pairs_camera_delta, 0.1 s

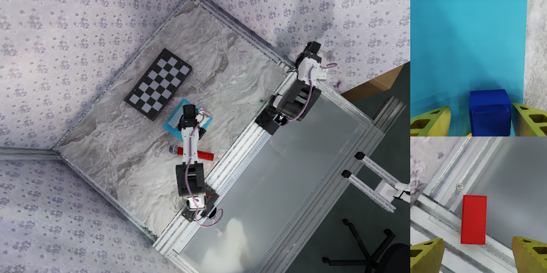R 511 -281 1046, 50 17 85, -12 98 -13, 60. L -49 -37 1079, 8 1 100, 80 59 -8, 51. Camera 1087, 0 -10 -99

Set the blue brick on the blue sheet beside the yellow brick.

R: position x=+19 y=+1 z=+37 rotation rx=+0.5 ry=+1.2 rz=+2.8 grip=+1 | L: position x=+0 y=-1 z=-16 rotation rx=+0.1 ry=+0.0 rz=-0.2 grip=+1
